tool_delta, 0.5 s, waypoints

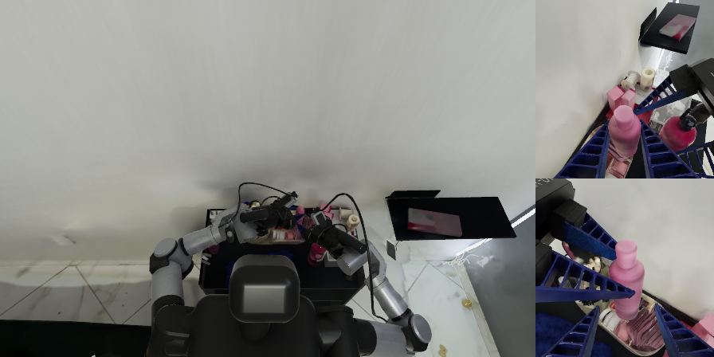R 153 1116 553, -56 42 72, 79 0 62, 62. L 139 1085 573, 78 45 42, 47 0 -88, 35. Camera 1412, 1 83 56, 100 -1 0

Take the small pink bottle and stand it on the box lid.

R499500527500500500501 L500500500500500500493
